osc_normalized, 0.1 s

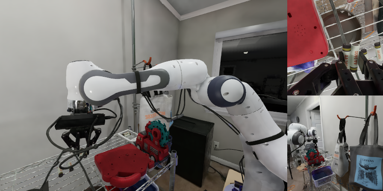R 519 512 88, 4 3 -100, 38 92 5, 28. Camera 59 636 385, 70 -70 -17, -71 -71 0

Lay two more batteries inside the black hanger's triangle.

[-0.006, 0.054, -0.052, -0.004, -0.011, 0.073, 1.00]
